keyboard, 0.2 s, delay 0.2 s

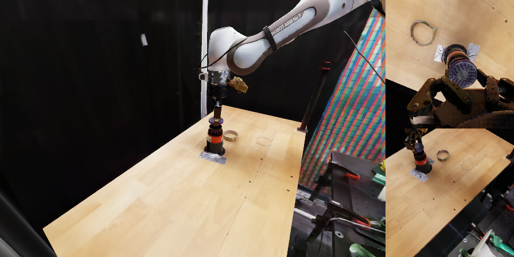R 102 314 620, 0 100 0, -12 0 -99, 64. Camera 477, 0 50 87, 100 1 0

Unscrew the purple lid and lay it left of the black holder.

> a12 s23 e2 x40
